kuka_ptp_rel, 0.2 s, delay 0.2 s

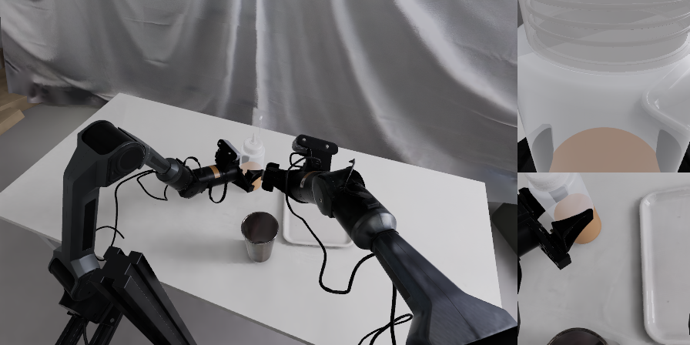R joints 29 82 -61 -1 30 27, 312 -51 239, 54 43 -73, 29 -90 -31, 98. L joints -19 120 -49 18 -47 -8, 463 106 82, 81 -47 -35, -51 -86 -4, 62. Camera -108 -143 748, 62 25 -75, 37 -93 0

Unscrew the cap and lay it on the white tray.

R: PTP_REL {A1 -1.30, A2 5.00, A3 -9.64, A4 -0.22, A5 8.03, A6 2.77}
R: GRIP(79.8)
L: PTP_REL {A1 -3.46, A2 0.95, A3 -2.21, A4 -1.82, A5 -0.67, A6 7.17}
L: GRIP(22.0)
